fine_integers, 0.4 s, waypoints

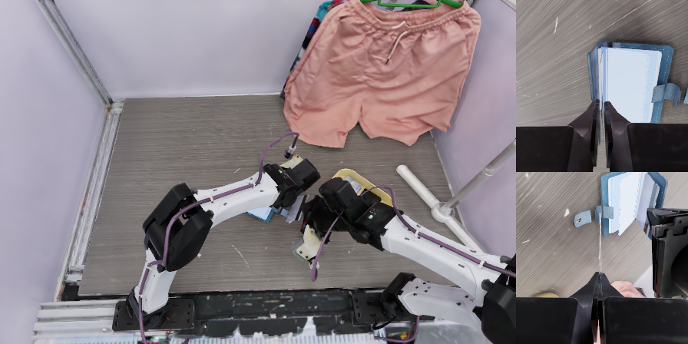R 239 -94 110, 29 56 -77, 37 68 64, 0. L 310 21 74, 59 17 -79, -40 -78 -48, 5. Camera -94 29 904, 49 0 -87, -3 -100 -1
23862,-9424,11012,6890,27326,9821,24,30951,2065,7368,-25546,7777,-7731,535

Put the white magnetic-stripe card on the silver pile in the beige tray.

23860,-9426,11008,6895,27335,9811,0,30996,2618,7367,-25252,7840,-7529,0
